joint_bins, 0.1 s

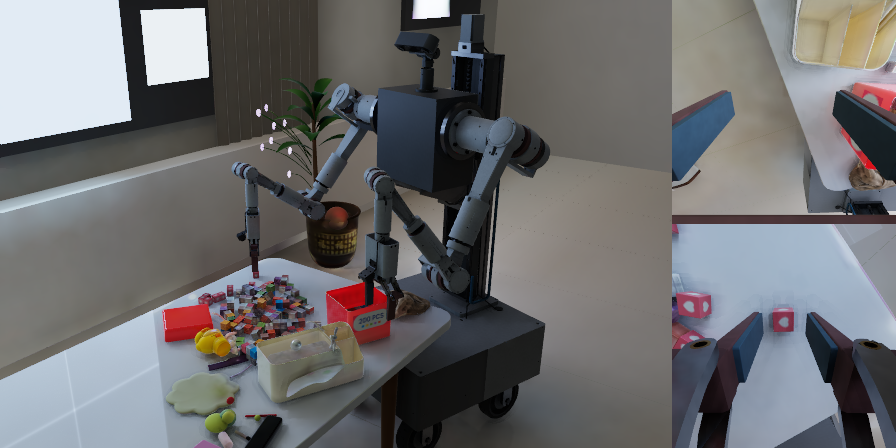R joints 125 -82 -94 -90 11 124 31, 448 -312 44, 1 1 -100, -44 -90 -1, 37. L joints -119 -89 103 -115 -12 142 -18, 469 392 183, 1 0 -100, -3 -100 0, 78. Camera 1330 1483 915, -52 -78 -34, -83 56 0

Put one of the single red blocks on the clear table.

127 128 128 129 128 126 128 125 128 128 128 128 128 128 128 255
